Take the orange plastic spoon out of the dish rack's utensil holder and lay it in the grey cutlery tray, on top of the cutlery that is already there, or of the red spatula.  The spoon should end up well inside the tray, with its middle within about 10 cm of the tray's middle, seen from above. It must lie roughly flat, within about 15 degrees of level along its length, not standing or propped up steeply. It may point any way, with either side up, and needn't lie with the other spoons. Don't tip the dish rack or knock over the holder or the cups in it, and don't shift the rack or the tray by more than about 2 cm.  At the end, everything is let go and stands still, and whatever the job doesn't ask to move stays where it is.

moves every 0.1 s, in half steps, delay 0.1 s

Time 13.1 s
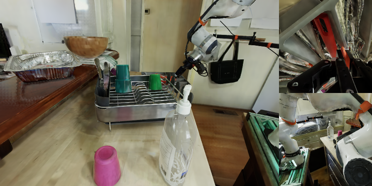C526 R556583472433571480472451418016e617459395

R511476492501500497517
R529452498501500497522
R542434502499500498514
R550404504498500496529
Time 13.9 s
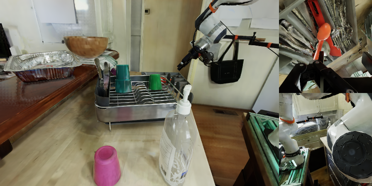C526 R563564475432571484472454416070e625451388

R514442483491498496510
R510472485491498496507
R508492486490498494500
R509502488492498493500
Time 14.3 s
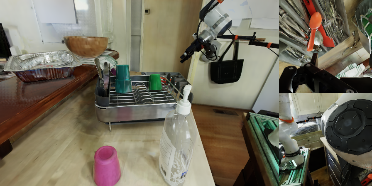C526 R564553474431570484472453416085e630447384

R510506490492498493500
R509504491493498495500
R507504492493498495500
R506502494494498497500
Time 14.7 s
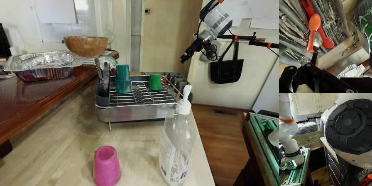C526 R565554473432571482472452417084e630447384

hold
hold
R496500505
R494500506
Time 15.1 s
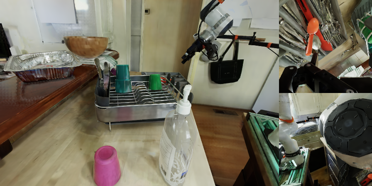C526 R566554472432571480472450418084e630447384

R496502505
R498504505
R500504504
R500504504
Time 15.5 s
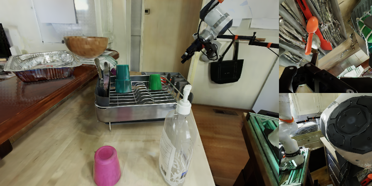C526 R565554472433571480472451418084e630447384

R500504504
hold
hold
hold
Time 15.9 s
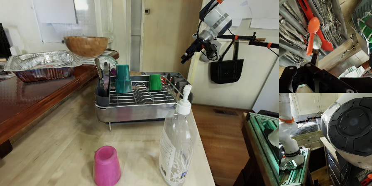C526 R565554473433572480472451418084e630447384

hold
hold
hold
hold
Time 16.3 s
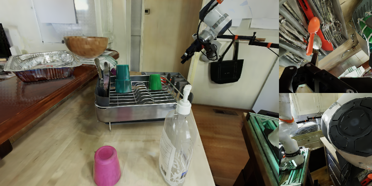C526 R565554473433572480472451418084e629447384

hold
hold
hold
hold
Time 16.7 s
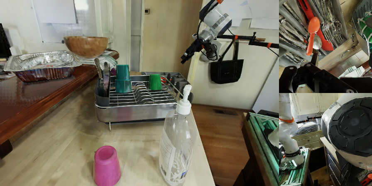C526 R565554473433572480472451418084e630447384

hold
hold
hold
hold
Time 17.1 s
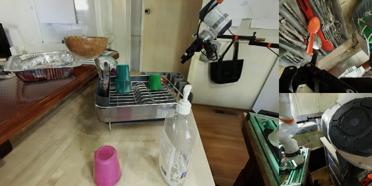C526 R565554473433572480472451418084e630447384

done
